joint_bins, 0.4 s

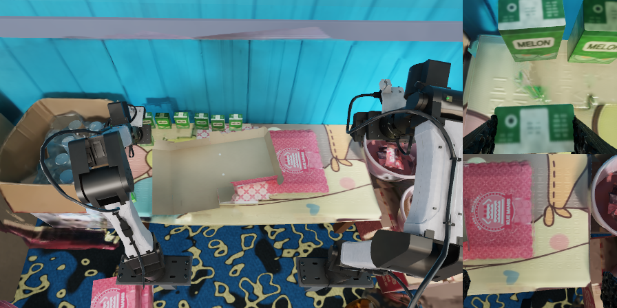R joints -14 77 99 -84 -5 -11, 277 -310 318, 47 -1 -88, -3 -100 0, 94. L joints 17 108 64 -8 9 12, 456 370 66, 63 2 -77, 2 -100 0, 49. Camera -147 49 854, 55 -1 -83, 1 -100 1

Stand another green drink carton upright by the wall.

128 128 128 128 128 128 255 126 114 163 78 128 127 115
